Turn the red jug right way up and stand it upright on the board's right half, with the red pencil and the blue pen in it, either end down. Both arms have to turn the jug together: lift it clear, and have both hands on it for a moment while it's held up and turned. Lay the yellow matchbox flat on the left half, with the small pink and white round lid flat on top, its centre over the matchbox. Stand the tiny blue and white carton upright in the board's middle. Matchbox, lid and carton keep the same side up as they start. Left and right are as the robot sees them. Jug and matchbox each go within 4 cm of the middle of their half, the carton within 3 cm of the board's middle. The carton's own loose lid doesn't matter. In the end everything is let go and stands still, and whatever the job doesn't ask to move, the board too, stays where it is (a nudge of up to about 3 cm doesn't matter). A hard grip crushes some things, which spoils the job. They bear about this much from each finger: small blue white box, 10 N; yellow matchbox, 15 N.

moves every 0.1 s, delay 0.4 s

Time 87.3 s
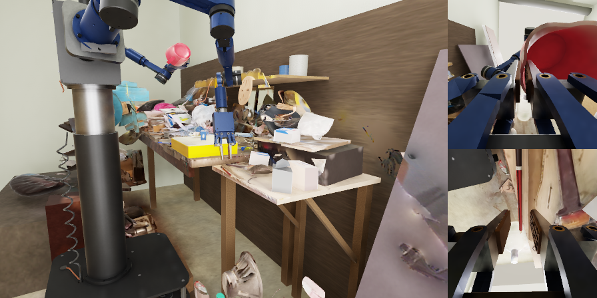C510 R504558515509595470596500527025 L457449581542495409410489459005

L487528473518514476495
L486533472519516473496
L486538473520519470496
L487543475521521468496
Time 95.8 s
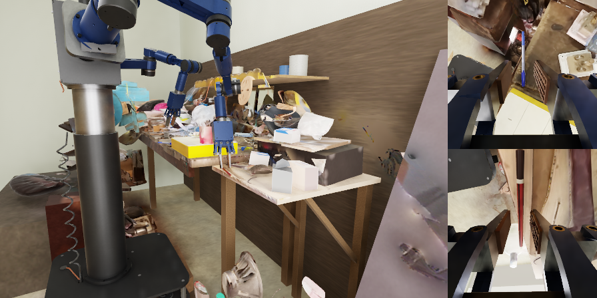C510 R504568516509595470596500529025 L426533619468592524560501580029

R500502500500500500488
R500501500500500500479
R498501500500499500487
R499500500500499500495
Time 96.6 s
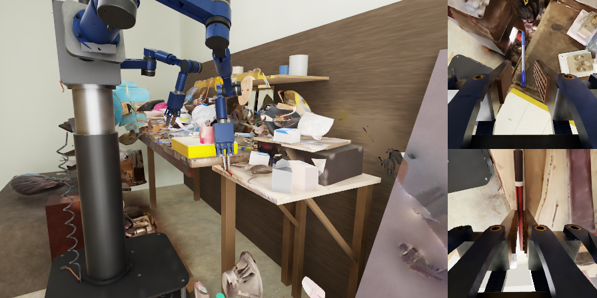C510 R505569516509595470596499528006 L426533619468592524560501580029

R500490500
R500490500
R501490500
R501490500
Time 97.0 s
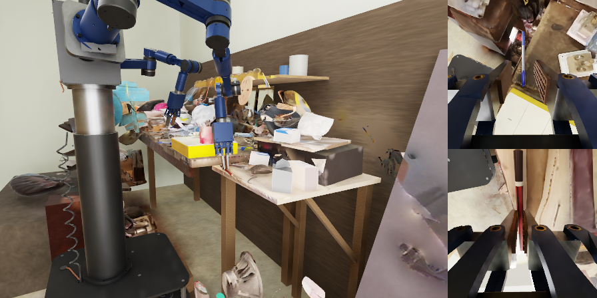C510 R504568516509595470596500529006 L426533619468592524560501580029

R500494500
hold
hold
hold
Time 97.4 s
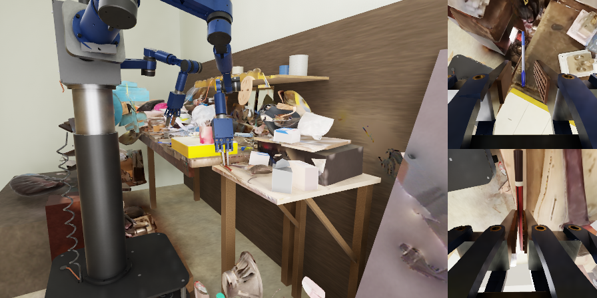C510 R504564516509595470596500529006 L426533619468592524560501580029

R501499502
R504496507503502498495
R507491513506504495495
R510486518508505494495
R511482524511507493495
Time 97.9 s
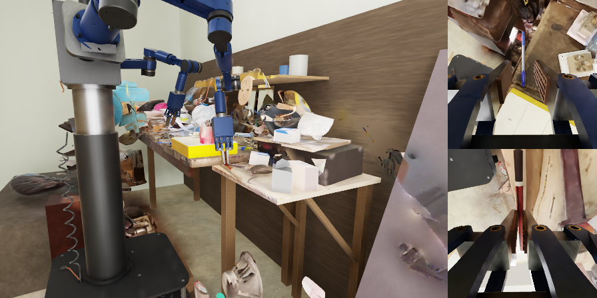C510 R504563516509595470596500529005 L426533619468592524560501580029

R511477528514509492495
R511471532516509492495
R509467534518510492495
R506463535519511493495
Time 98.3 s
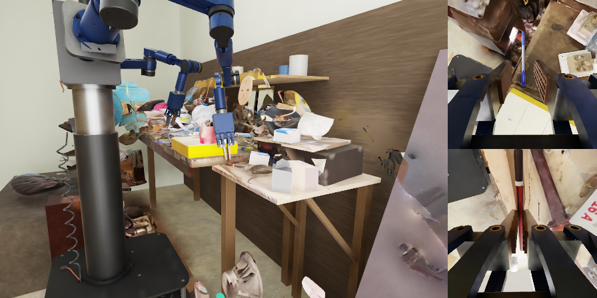C510 R507558523514597479597491522005 L426533619468592524560501580029

R502459535520510495495
R498456534521510497496
R494455531522509499496
R490454529521508500496
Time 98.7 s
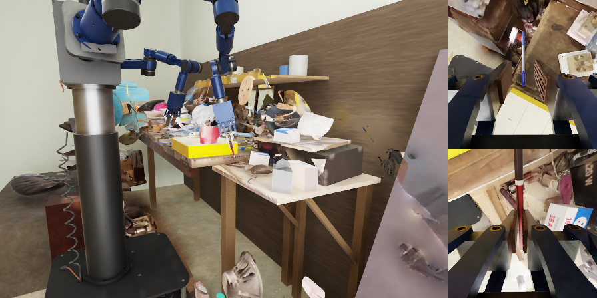C510 R510546537524597501597476501005 L426533619468592524560501580029

R486455525520508501496
R482457522519507503496
R481460517517505504496
R481464513515504504496
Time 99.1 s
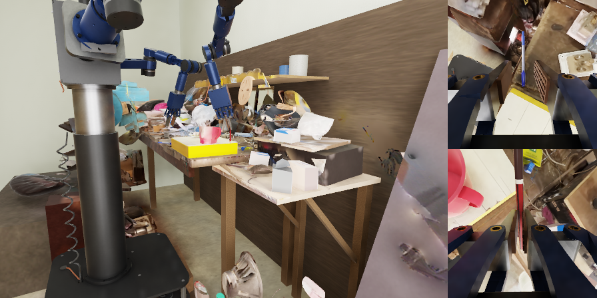C510 R508528551529592527595476479005 L426533619468592524560501580029

R481469510513503504496
R484475507510502504496
R488482505507501503496
R493490503504501502496
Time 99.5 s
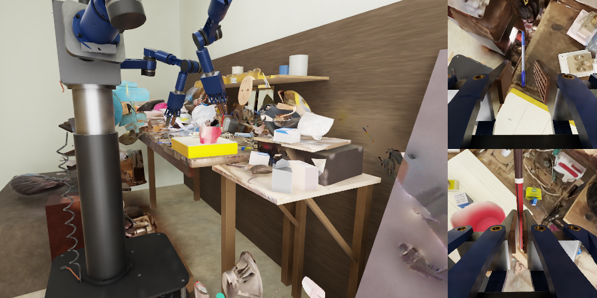C510 R500511560528583548593489464005 L426533619468592524560501580029

R497496501
hold
hold
hold
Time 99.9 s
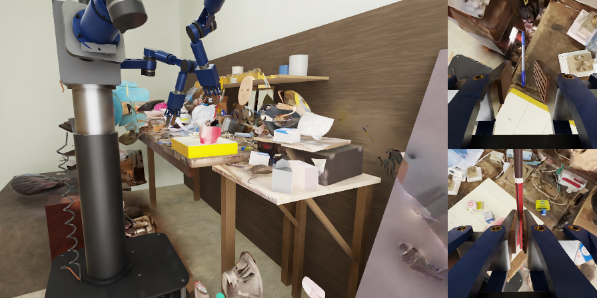C510 R494501563526577558592499460005 L426533619468592524560501580029

hold
R499501505
R498501511
R496501513
R496502513
R496502513
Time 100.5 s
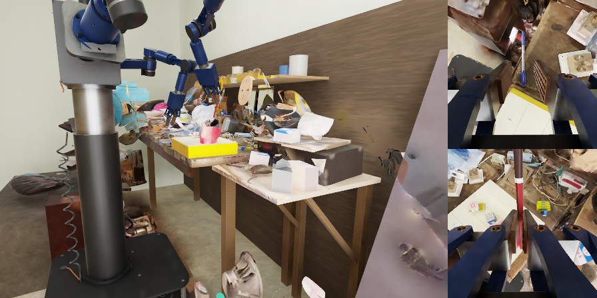C510 R493501564525577559592500460005 L426533619468592524560501580029

R496502513
R496503513
R496504513
R496507510
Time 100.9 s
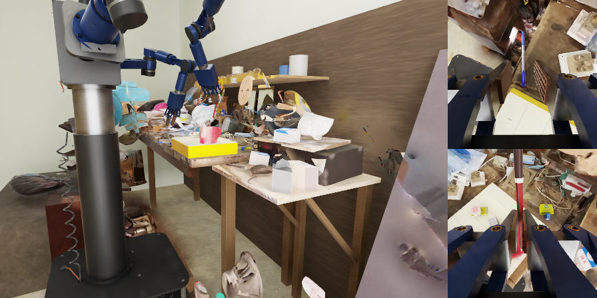C510 R492501569525577559592500460005 L426533619468592524560501580029

R496510507
R497513503
R497514500
R498514498
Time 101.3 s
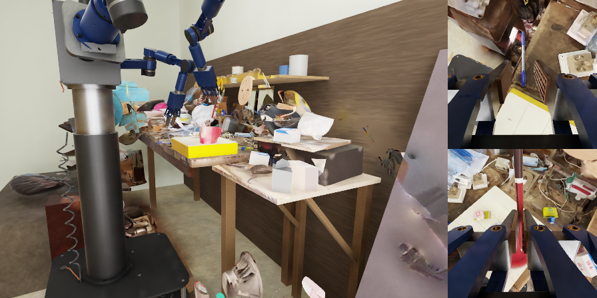C510 R491503574525577559592500460005 L426533619468592524560501580029

R498514497
R499514497
R498514497
R498514497
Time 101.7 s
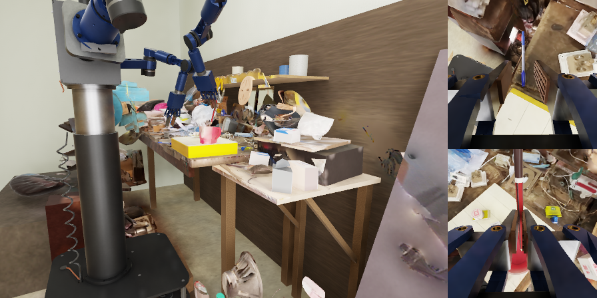C510 R490508575526577559592500460004 L426533619468592524560501580029

R498514497
R499513497
R499514497
R498513497
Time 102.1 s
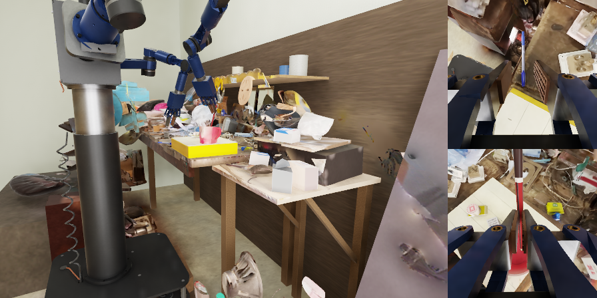C510 R490513574526577559592500460004 L426533619468592524560501580029

R498513497
R499511497
R499509497
R499505499500500500514
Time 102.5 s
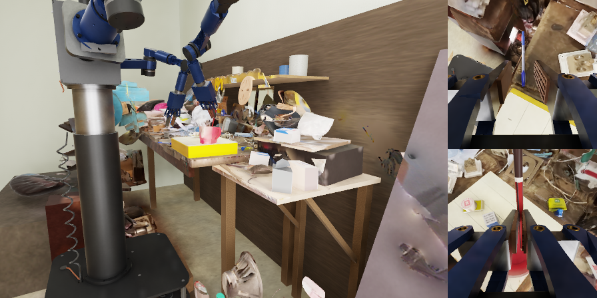C510 R489519573526577559592500460004 L426533619468592524560501580029

R499503500500500500509
R500501500500500500525
R500501500500500500518
R499496497500499500513
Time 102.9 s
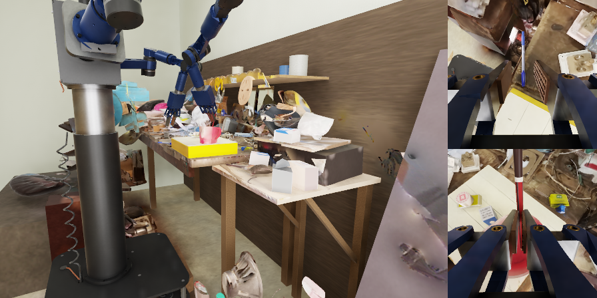C510 R489523572526577559592500460004 L426533619468592524560501580029

R498491494
R498489494
R498488495
R499488496
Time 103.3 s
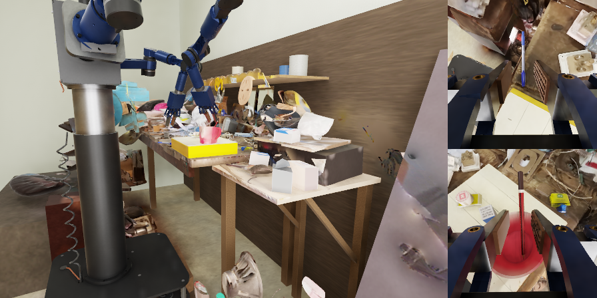C510 R488523572525577559592500460028 L426533619468592524560501580029

R499487497
R499487498
R500487498
R500487499
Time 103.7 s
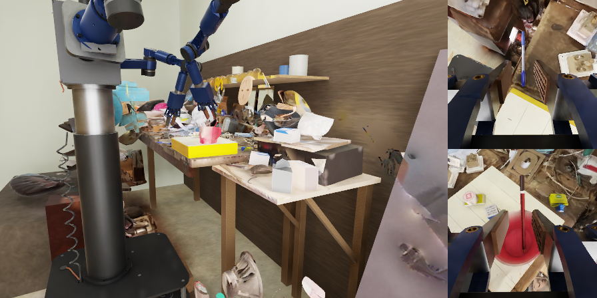C510 R487519570525577559592500461029 L426533619468592524560501580029

R500487499
R500487499
R500487499
R500493499
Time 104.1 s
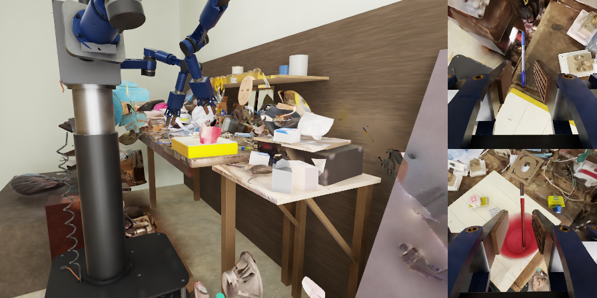C510 R487513568525577559592500461029 L426533619468592524560501580029

R500498500
hold
hold
R506500493499503501500
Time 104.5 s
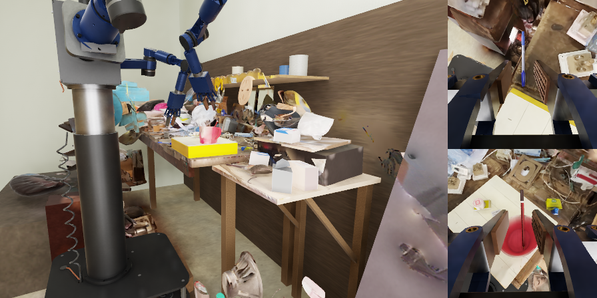C510 R487508568525577559592500461029 L426533619468592524560501580029

R520498474497509505500
R534496451495517509500
R541493433494523513500
R536492422494525516500
R526491420494525516500
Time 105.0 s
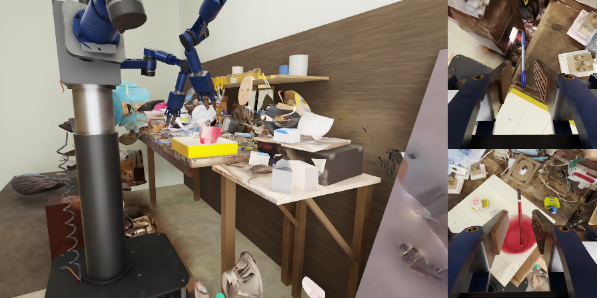C510 R489508565526578557591501458029 L426533619468592524560501580029

R514490428495522515500
R505491444497517513500
R502495466498511508500
R502498487499505503500
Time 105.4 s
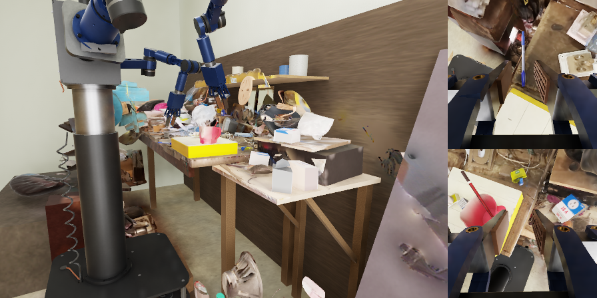C510 R502506536524588541570513430029 L426533619468592524560501580029

R501499498
hold
hold
hold
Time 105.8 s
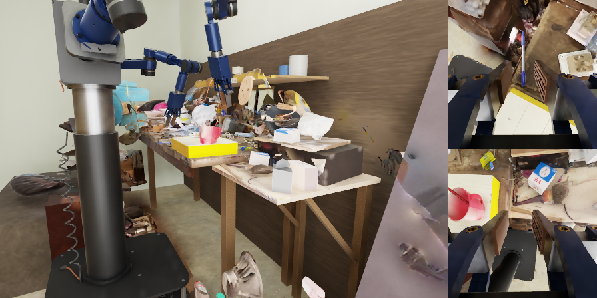C510 R505503516518593532551519416029 L426533619468592524560501580029

L499506500
L499512501
L499514501
L499514501
L499514501
L499514501
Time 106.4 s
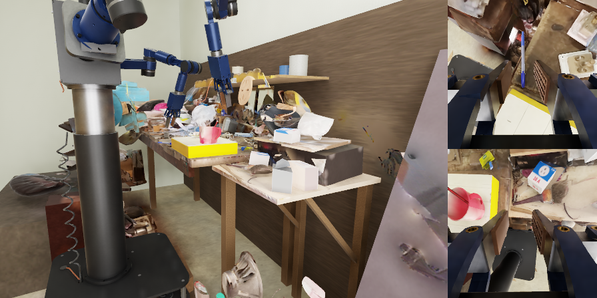C510 R504503516518593532551519416029 L426535619468592524560500580029

L499514501500499501500
L499514502
L499514501
L499513501
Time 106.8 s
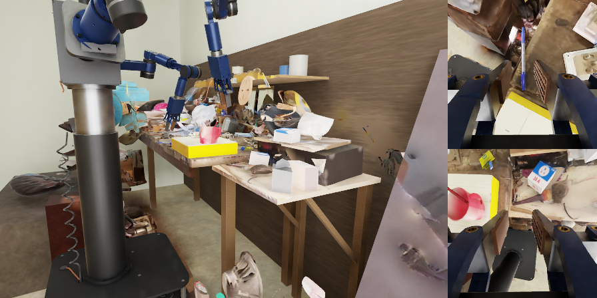C510 R504503516518593532551519416029 L425541620468592524560500580029

L499513501
L499514500
L499515500
L500514500
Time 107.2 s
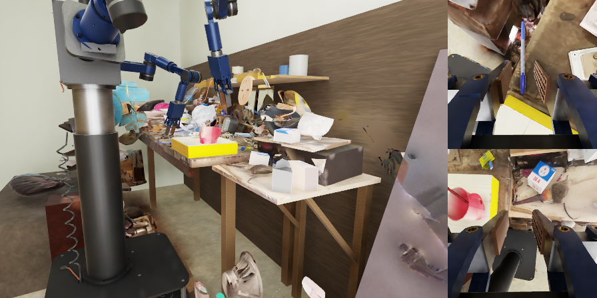C510 R504503516518593532551519416029 L425546620467591524560501580029

L500513500
L499512499
L499510499
L500509500
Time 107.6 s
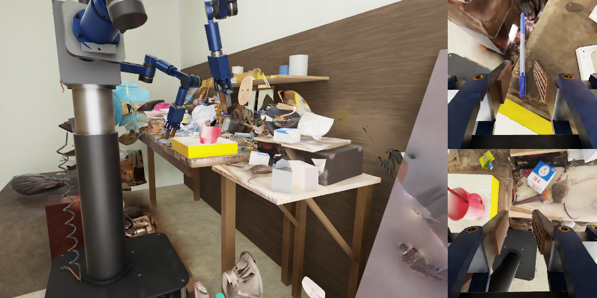C510 R504503516518593532551519416029 L425552621467591524559501580029

L500505500500499500493
L500502500500499500493
L500501500500500500472
L500501500500500500477
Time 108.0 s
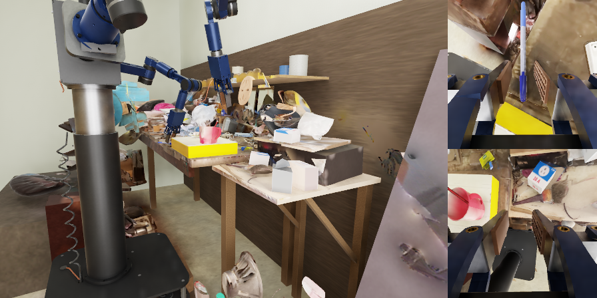C510 R504503516518593532551519416029 L425557620467591524560501580029

L500500500500500500488
L500500500500500500492
L500500500500500500492
L500500500500500500492
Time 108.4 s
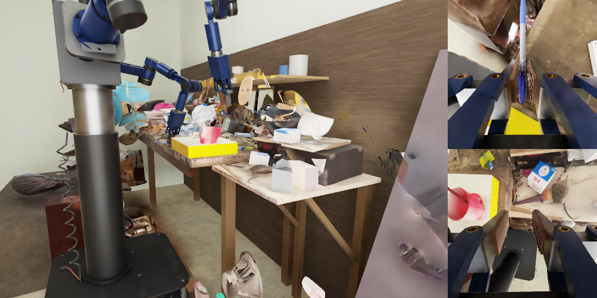C510 R504503516518593532551519416029 L425558621467591523559501581010

L500495500
L500489500
L500487500
L500487500
L500487501
L501487501
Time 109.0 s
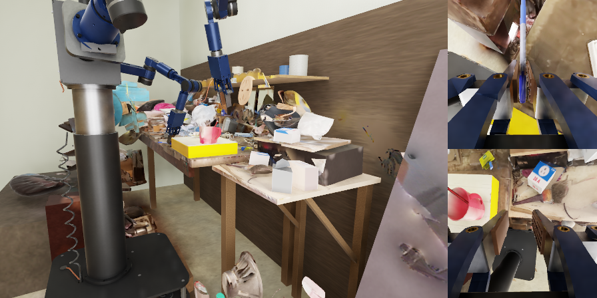C510 R504503516518593532551519416029 L425557620467591523559501581009

L501487500
L501487500
L500487500
L500487500
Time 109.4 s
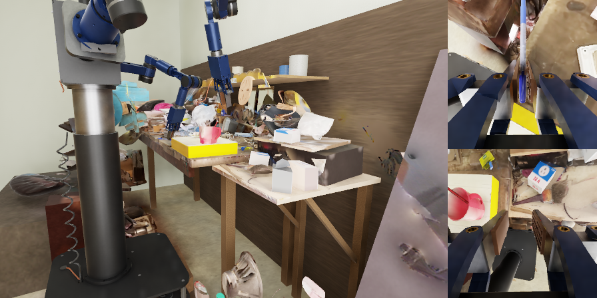C510 R504503516518593532551519416029 L425552621467591523559501581009

L501487501
L501487501
L500493500
hold
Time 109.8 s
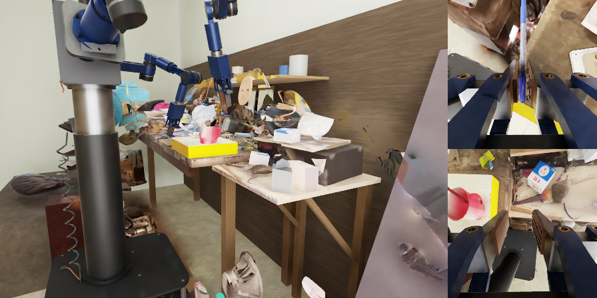C510 R504503516518593532551519416029 L425546620467591523559501581009

hold
hold
L503499496498501499492
L510498483491504497492
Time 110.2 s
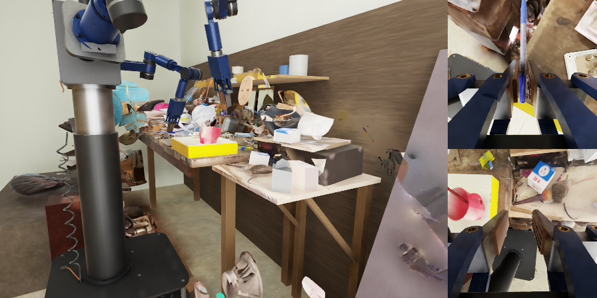C510 R504503516518593532551519416029 L425542621467591523559501581009

L519495467484507495492
L529489454478508492494
L539480443473510487494
L547468438472511483494
L553455437472511480494
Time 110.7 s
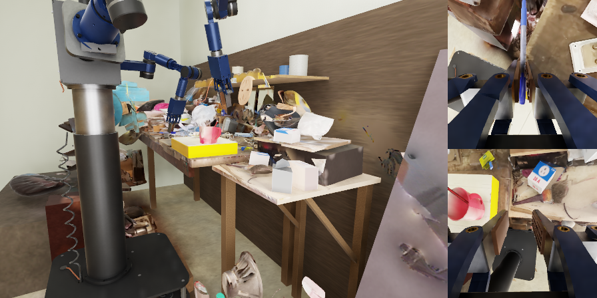C510 R504503516518593532551519416029 L428542615470594516562507578007

L556445441474510477494
L556438450477507476494
L552435460481505477494
L545439471485504479494
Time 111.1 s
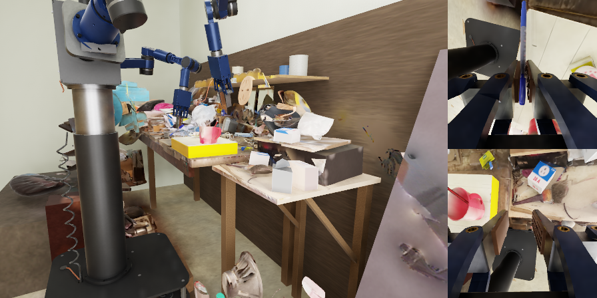C510 R504503516518593532551519416029 L446531590491597480577520561007

L534451482489502483494
L519471491494500490494
L506490497498500497494
L501498499
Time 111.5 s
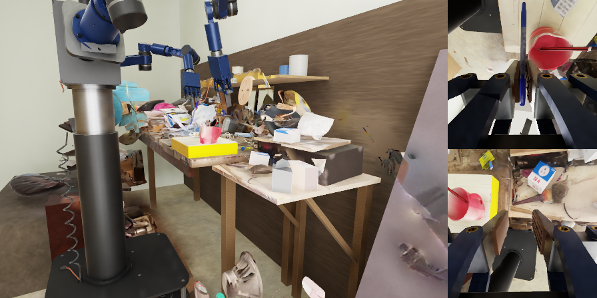C510 R504503516518593532551519416029 L470505569520584449588508547006

hold
hold
hold
L504502496
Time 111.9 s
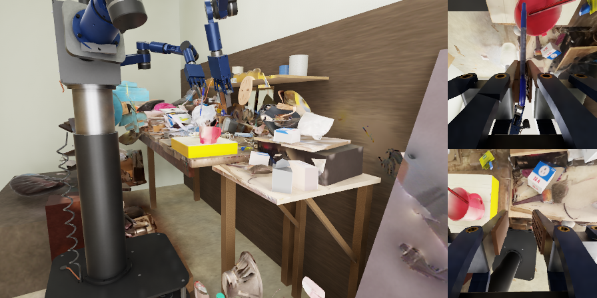C510 R504503516518593532551519416029 L476495565529577443589500545006

L508505492
L505504494
L504504494
L507505492
L505503494
L505504494
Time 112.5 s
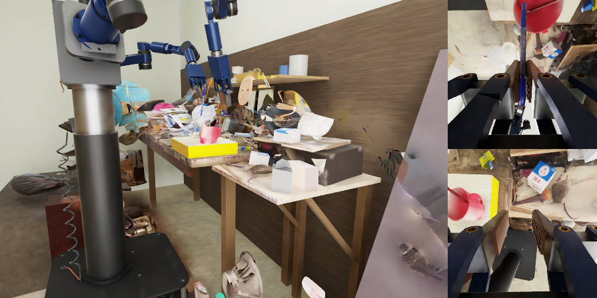C510 R504503516518593532551519416029 L478495563529577442589500545006

L507505492
L505504493
L505505494
L507507492
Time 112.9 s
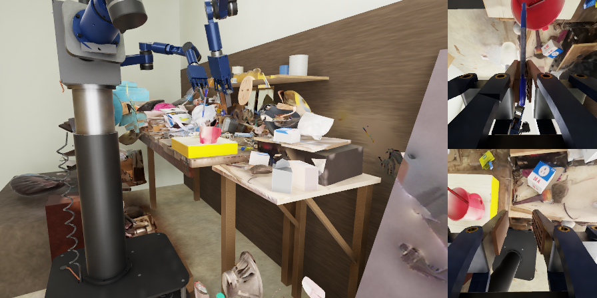C510 R504503516518593532551519416029 L480497561529577442589500545006

L504504494
L503506496
L505510496
L503508497
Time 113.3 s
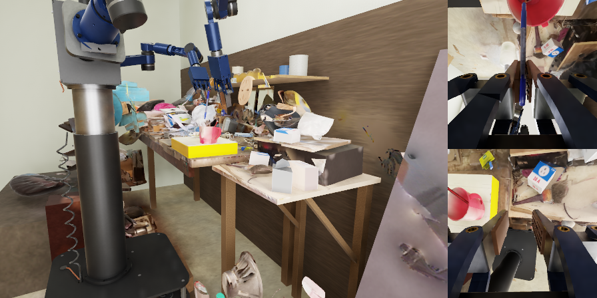C510 R504503516518593532551519416029 L483499558529577442589500545006

L500509498
L500512500
L500508500
L500508501
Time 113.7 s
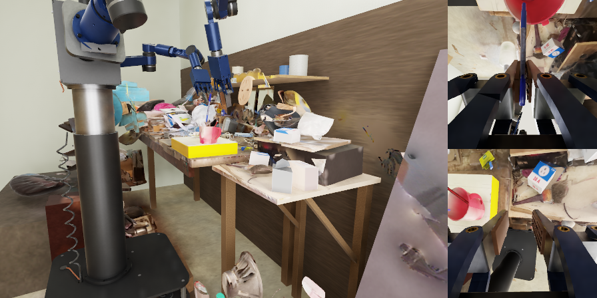C510 R504503516518593532551519416029 L485502556529577442589500545006

L499512502
L498509502
L499509501
L499512502
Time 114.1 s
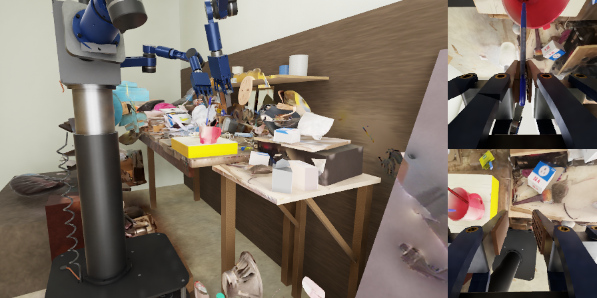C510 R504503516518593532551519416029 L485506556529577442589501545006

L499508502
L499509502
L498512502
L498508502
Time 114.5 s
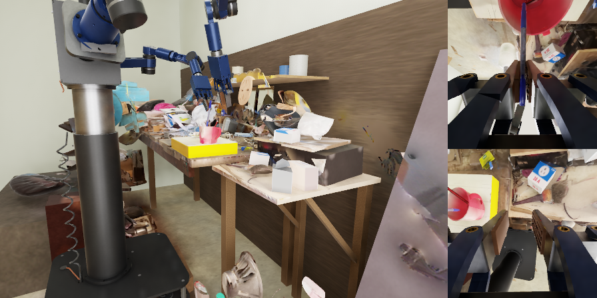C510 R504503516518593532551519416029 L485510557529576442589500545006

L499509502
L499512502
L498508501
L499508501
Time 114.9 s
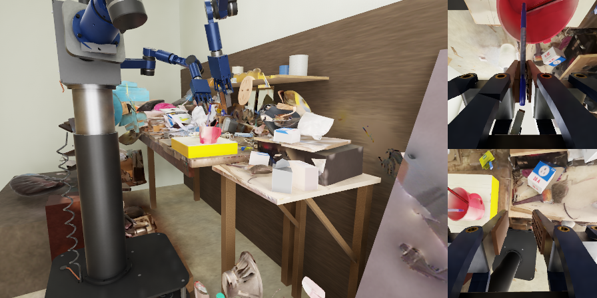C510 R504503516518593532551519416029 L484514558529576442589500545006

L499512502
L498512503
L498510502
L499506501500500500514
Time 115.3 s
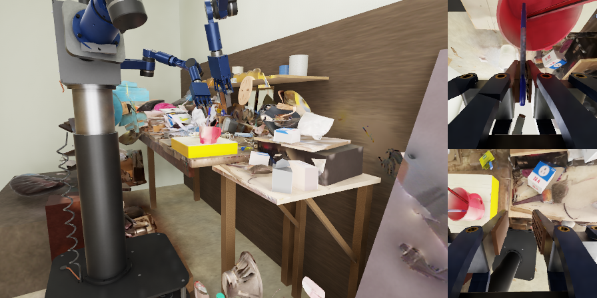C510 R504503516518593532551519416029 L484517559529576442589500545006

L500502500500500500506
L500501500500500500523
L500501500500500500517
L499496503500500500513
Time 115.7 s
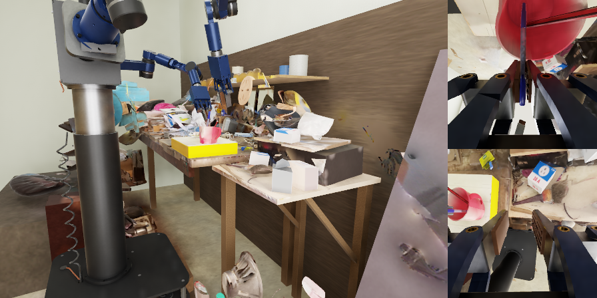C510 R504503516518593532551519416029 L483522559529576442589500545006

L497491505
L498488506
L498488506
L498488505
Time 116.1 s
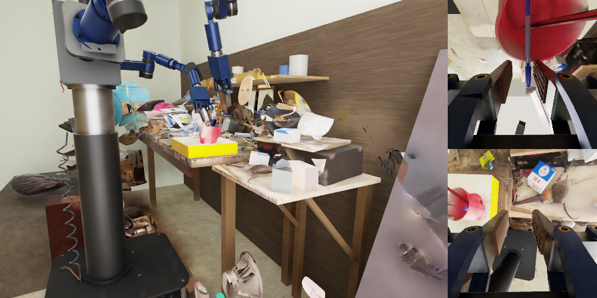C510 R504503516518593532551519416029 L483522560529576442589500545028

L499488504
L499488503
L499487502
L499487501
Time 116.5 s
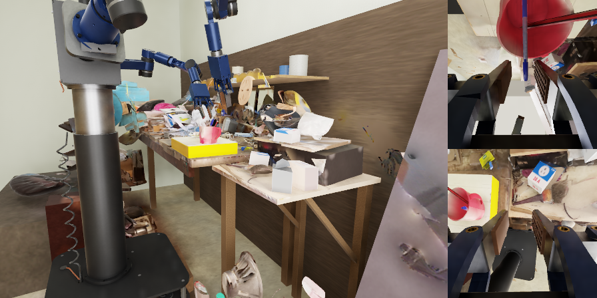C510 R504503516518593532551519416029 L483518562529577443589500545029

L500487502
L500487502
L500487501
L500492500
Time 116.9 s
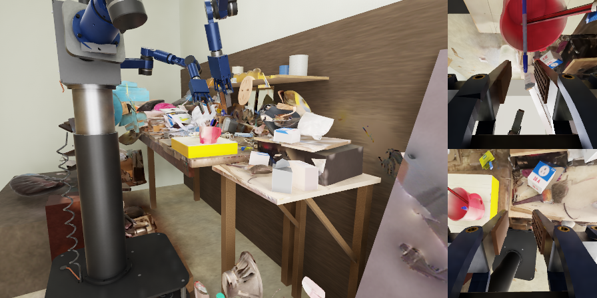C510 R504503516518593532551519416029 L482512563529577443589500545029

L500498500
L500500501
hold
hold
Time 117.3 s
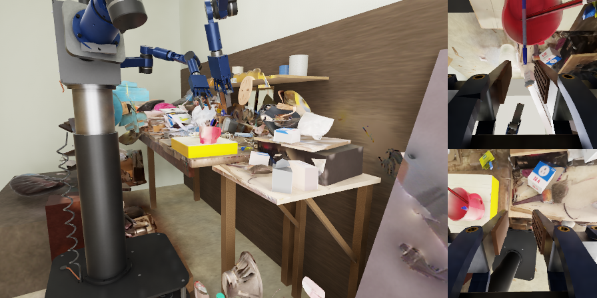C510 R504503516518593532551519416029 L482507564529577443589500545029

hold
hold
hold
hold
